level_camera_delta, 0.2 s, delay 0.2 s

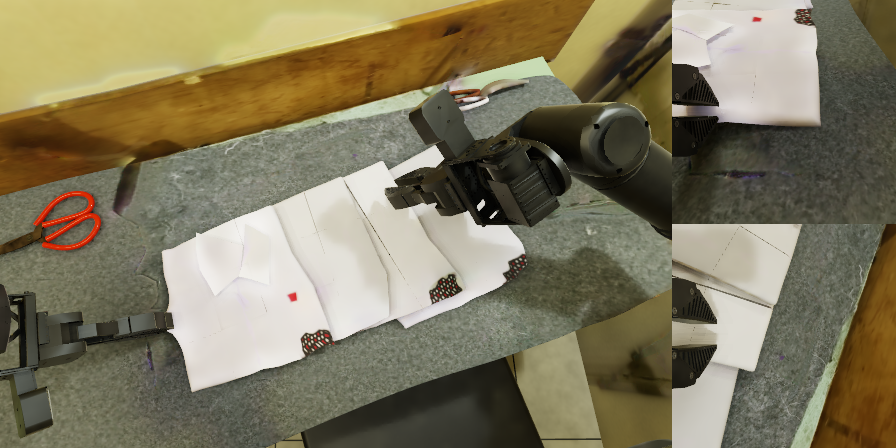R 102 636 264, -41 87 28, 71 10 70, 20. L -283 682 49, 68 71 21, -68 71 -20, 9. Camera 718, 0 95 30, 100 0 0

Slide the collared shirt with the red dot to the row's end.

R524520476460508496501 L500500500500500500491
